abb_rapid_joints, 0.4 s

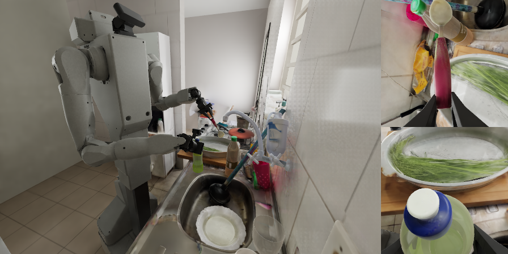R joints -9 -5 40 95 23 -23 72, 382 221 160, -19 80 -57, 97 23 -1, 58. L joints -38 29 29 -140 -33 29 59, 366 390 305, 70 -5 -71, -64 -48 -60, 15. Torso joints -57. Base. Head 24 58. Camera 882 -435 601, -61 72 -34, 76 65 0
T_ROB_R: MoveAbsJ [-9.1,-5.4,40.3,94.9,23.5,-22.6,71.5], vmax, fine, tool0;
T_ROB_R: g_MoveTo 58.0;
T_ROB_L: MoveAbsJ [-37.8,28.8,29.3,-139.8,-33.4,29.0,58.7], vmax, fine, tool0;
T_ROB_L: g_MoveTo 15.4;
Set_torso [-57.4];
Set_base [0.0,0.0,0.0];
Set_head [23.9,58.4];

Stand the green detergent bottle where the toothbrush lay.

T_ROB_R: MoveAbsJ [-8.8,-5.2,40.1,93.9,22.8,-21.0,70.9], vmax, fine, tool0;
T_ROB_R: g_MoveTo 39.6;
T_ROB_L: g_MoveTo 0.0;
Set_head [23.9,58.5];
